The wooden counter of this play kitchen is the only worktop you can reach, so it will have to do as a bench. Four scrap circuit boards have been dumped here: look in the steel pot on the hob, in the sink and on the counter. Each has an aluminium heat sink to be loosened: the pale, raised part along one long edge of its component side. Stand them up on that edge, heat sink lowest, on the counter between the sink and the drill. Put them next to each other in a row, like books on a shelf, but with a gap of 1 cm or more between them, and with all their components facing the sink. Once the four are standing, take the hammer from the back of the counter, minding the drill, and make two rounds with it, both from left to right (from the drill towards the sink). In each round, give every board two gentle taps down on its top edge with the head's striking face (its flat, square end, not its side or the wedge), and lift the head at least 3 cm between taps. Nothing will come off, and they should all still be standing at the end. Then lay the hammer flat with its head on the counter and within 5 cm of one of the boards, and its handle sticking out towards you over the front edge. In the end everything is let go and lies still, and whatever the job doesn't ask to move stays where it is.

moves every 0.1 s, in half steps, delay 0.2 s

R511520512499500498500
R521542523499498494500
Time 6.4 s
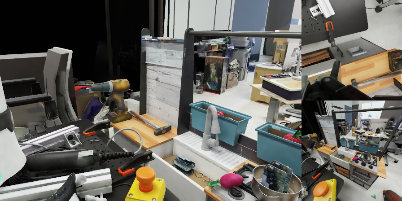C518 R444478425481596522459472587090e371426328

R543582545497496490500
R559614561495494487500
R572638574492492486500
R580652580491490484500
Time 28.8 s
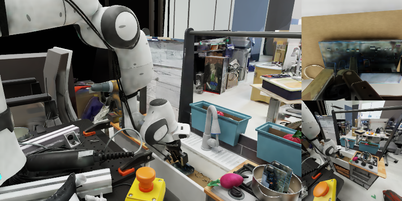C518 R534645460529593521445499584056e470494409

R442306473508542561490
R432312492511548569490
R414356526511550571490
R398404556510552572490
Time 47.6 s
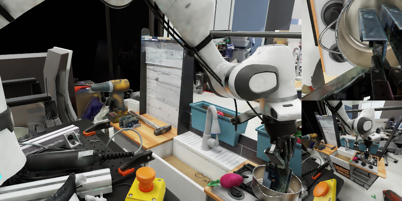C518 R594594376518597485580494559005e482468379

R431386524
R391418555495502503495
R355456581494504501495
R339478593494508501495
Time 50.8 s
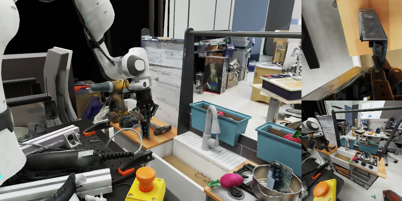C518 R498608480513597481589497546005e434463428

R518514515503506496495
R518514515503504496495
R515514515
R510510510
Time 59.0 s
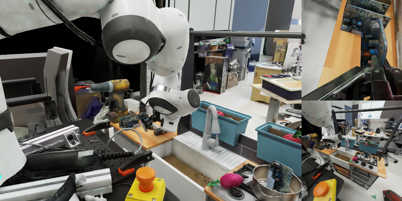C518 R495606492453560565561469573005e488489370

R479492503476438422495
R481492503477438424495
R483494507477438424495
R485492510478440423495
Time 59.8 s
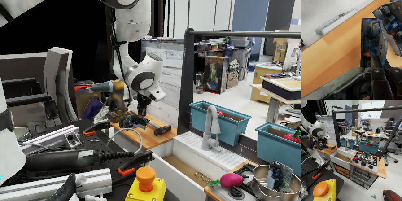C518 R485609500484594529483468593005e467468406

R494492526482448430495
R495490528484450433495
R499498528488462449495
R500508530493472463495
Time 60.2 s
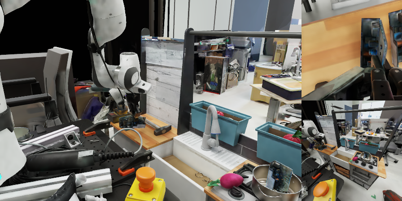C518 R481612504511598519450489586005e447465422

R505524527497484479495
R513536527500490487495
R520532528501494490495e484546520
R522522527502496492495
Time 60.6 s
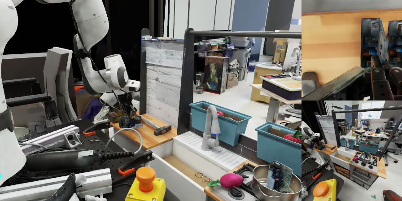C518 R477616506521596517441499581005e434468429

R521512525502496492495
R516506525503496494495
R514500522502498495495
R514500517
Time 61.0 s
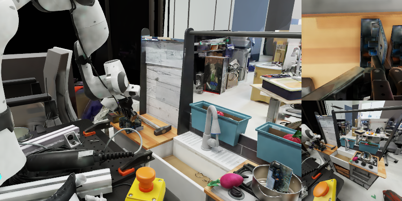C518 R478620507523596518440499580005e433472431

R513498516
R512498514
R511498512
R511498512
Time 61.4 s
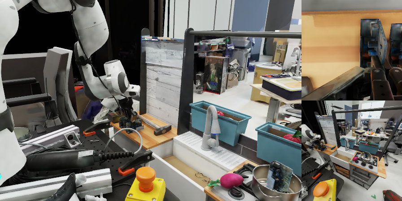C518 R478620508523596518440499580005e433473431

R510498510
R507496510
R506496506
R504496503
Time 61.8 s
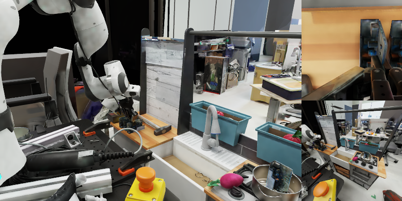C518 R479620509524595518440500580005e432474432

R502496499
R501496497
R501496497
R499496498
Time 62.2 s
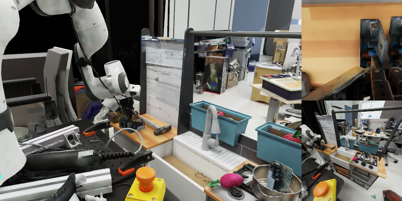C518 R479620510525595519440500580005e432474432

R499496498
hold
R499496498
hold
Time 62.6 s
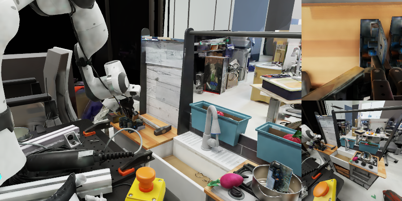C518 R479620510525595519440500580005e432474432

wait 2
R499498498500500500523
R500498500500500500523
R500476500500500500522
R499452498500500500512
R506418481498506501500
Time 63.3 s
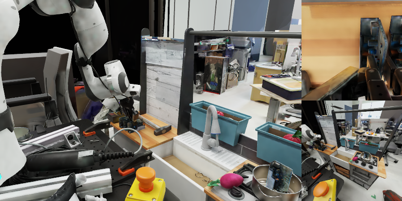C518 R480619510525595519439500580025e432473432

R510392460499512503500
R528390410499530503500
R544398367500546504500
R551412335501558506500
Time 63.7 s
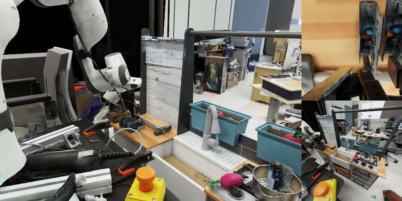C518 R483607509526595519443499582028e432464429

R550420325501564506500
R547422327503566505500
R545422332505566504500
R549426334505566504500
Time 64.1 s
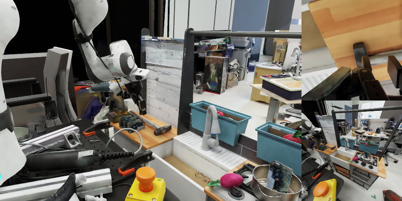C518 R495595487529595510469499595028e431450421

R552432337506564506500
R562440341506562506500
R568446345506562506500
R579454348506560503500
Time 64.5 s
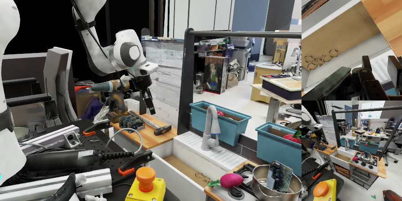C518 R506585463530595502501498600028e432439412

R585462351506558503500
R592470356506556503500
R597476361506554503500
R603480364505552502500
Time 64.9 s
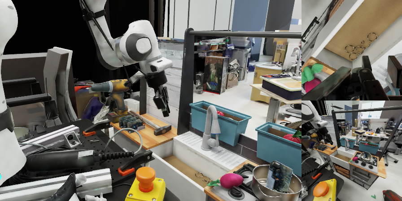C518 R520579439528596495529496596028e436434404

R607482366505552502500
R613484373505550502500
R618484374504550503500
R629490382503546501500e564532483
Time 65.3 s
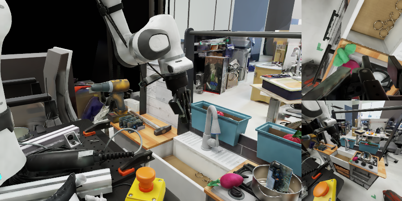C518 R535576417524596490553495584028e444433397

R640500389503544501500e575548491
R657514403500540500500
R669528413498536501500
R681540431497532499500
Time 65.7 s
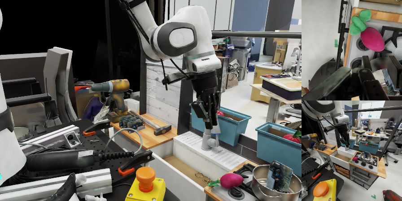C518 R553572398520597488572494569028e453436392

R689552445497528499500
R686558460497524499500
R680562470499520498500
R650556482499516498500
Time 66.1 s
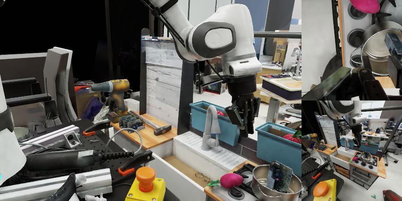C518 R576574387517597484582495557028e465447391

R621550489499514498500
R582540496499512498500
R556530502499508498500
R536522503498506496500
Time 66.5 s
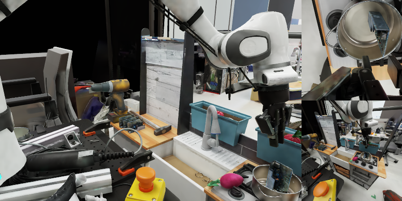C518 R592579384515597483585496553028e475461389

R524516503500506496500
R518514499501506497500
R516514496501506497500
R514514497
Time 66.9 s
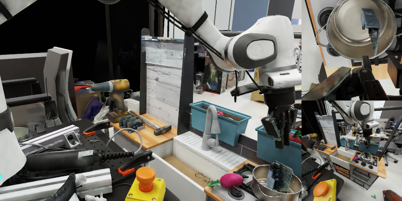C518 R595580385516597483585495553028e477466389

R511510496
R506506499
hold
hold
